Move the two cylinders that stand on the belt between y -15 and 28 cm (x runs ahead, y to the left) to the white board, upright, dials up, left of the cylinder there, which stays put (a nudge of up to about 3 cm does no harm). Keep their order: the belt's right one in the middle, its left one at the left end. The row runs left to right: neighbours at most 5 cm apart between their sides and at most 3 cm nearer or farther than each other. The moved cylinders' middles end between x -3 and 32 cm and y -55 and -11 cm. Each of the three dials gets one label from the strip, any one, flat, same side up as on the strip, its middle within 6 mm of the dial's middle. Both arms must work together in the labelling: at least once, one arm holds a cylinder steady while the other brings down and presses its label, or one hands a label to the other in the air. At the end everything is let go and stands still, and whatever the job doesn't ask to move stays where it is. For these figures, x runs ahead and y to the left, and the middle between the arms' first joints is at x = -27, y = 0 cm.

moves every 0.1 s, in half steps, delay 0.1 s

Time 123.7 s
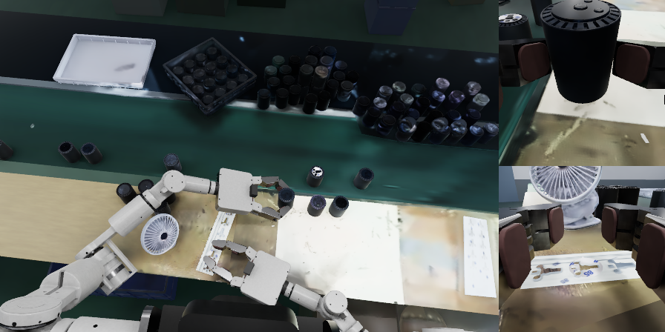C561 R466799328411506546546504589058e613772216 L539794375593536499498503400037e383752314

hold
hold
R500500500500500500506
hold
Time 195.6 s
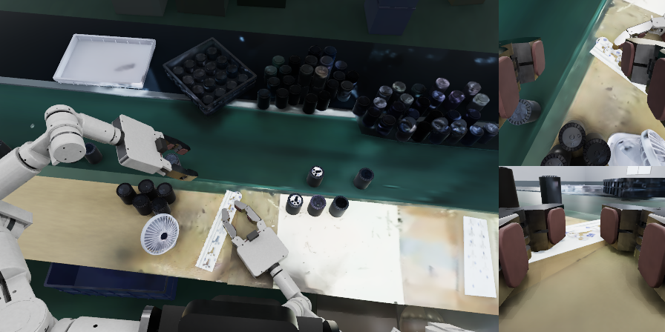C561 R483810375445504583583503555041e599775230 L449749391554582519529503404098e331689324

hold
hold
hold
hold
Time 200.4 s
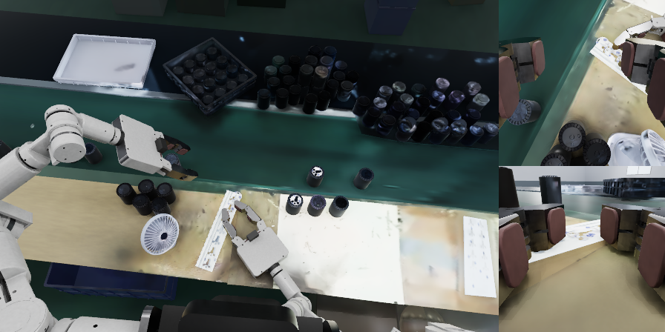C561 R483810375445504583583503555041e599775230 L449749391554582519529503404098e331689324

hold
hold
hold
hold
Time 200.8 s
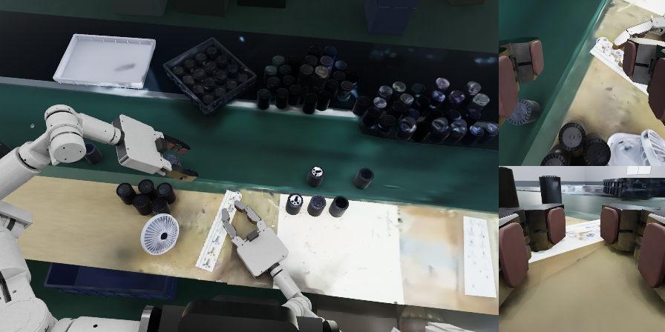C561 R483810375445504583583503555041e599775230 L449749391554582519529503404096e331689324

hold
hold
hold
hold
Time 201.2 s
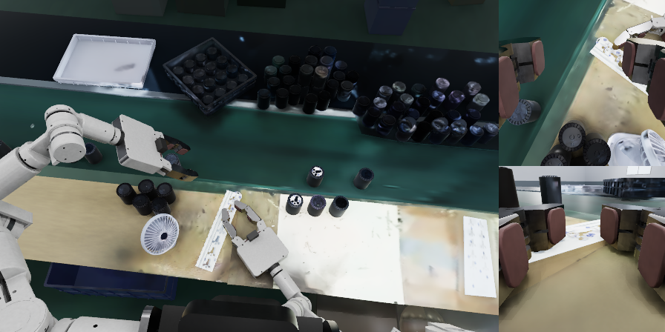C561 R483810375445504583583503555041e599775230 L449749391554582519529503404094e331689324

hold
hold
hold
hold
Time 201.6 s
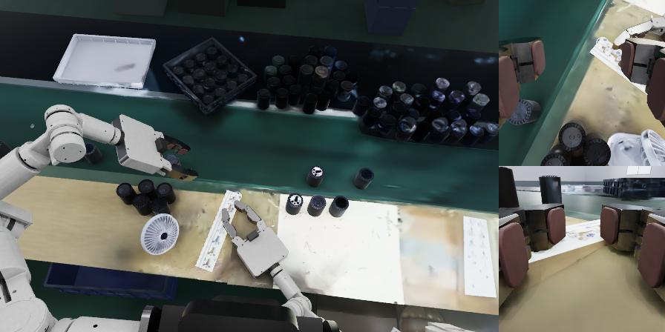C561 R483810375445504583583503555041e599775230 L449749391554582519529503404098e331689324

hold
hold
hold
hold
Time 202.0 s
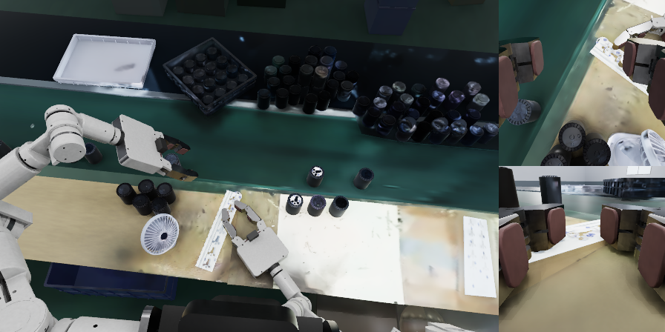C561 R483810375445504583583503555041e599775230 L449749391554582519529503404095e331689324

hold
hold
hold
R501500498
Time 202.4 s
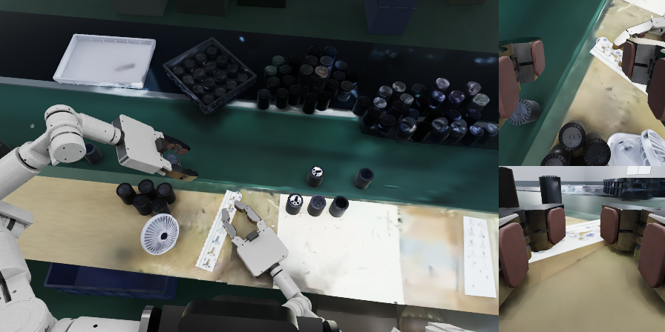C561 R483810375445504583583503555041e599775230 L449749391554582519529503404094e331689324

R501500496
R502498494
R502500494
R501500496
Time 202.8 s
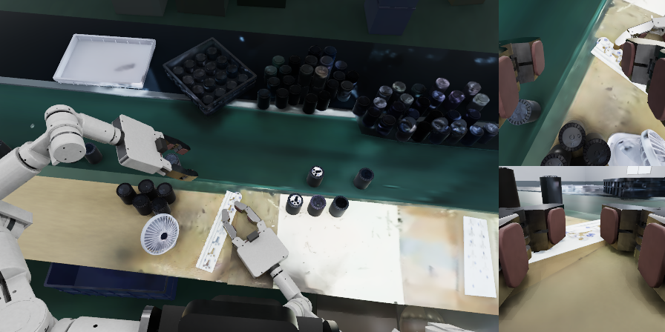C561 R483810374445505583583504555041e599775229 L449749391554582519529503404098e331689324

R501500496
R502500494
R502500494
R501500496
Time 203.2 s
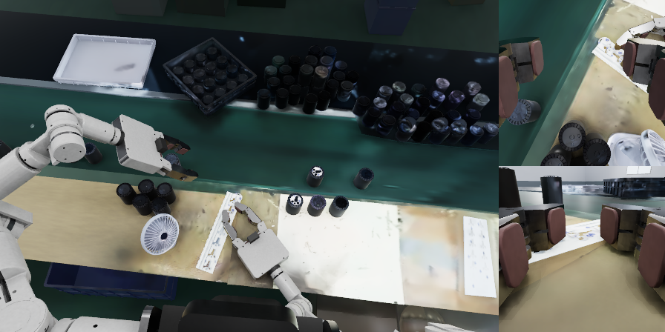C561 R483810373445505583583504555041e600775228 L449749391554582519529503404095e331689324

R501500496
R501500496
R501500496
Re494500488
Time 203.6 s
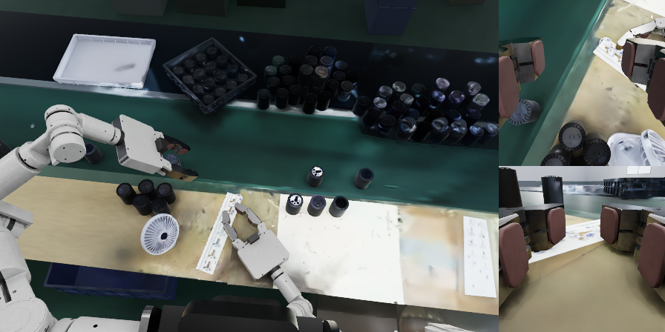C561 R483810372445505583583504555041e600775228 L449749391554582519529503404095e331689324

Re492500490
hold
hold
hold
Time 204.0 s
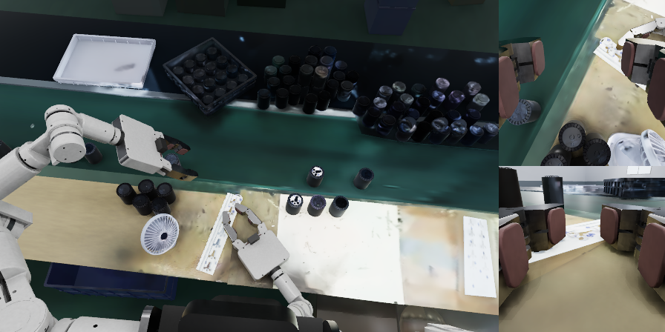C561 R484810372445505583583504555041e599775227 L449749391554582519529503404098e331689324

hold
hold
hold
hold
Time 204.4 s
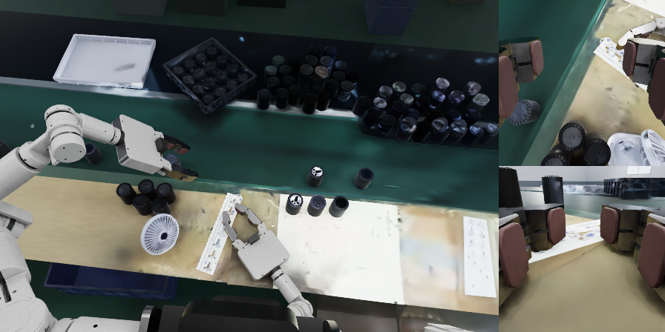C561 R484810372445505583583504555041e599775227 L449749391554582519529503404095e331689324

hold
hold
hold
hold
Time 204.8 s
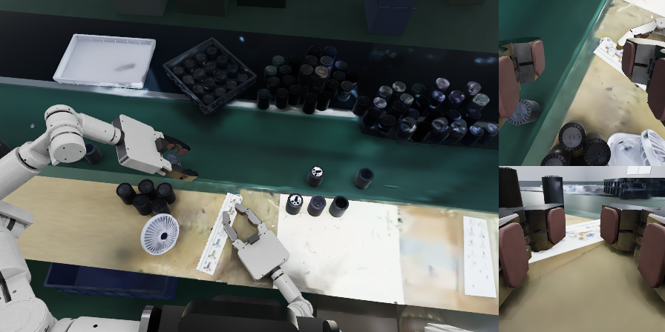C561 R484810372445505583583504555041e599775227 L449749391554582519529503404095e331689324

hold
hold
hold
hold
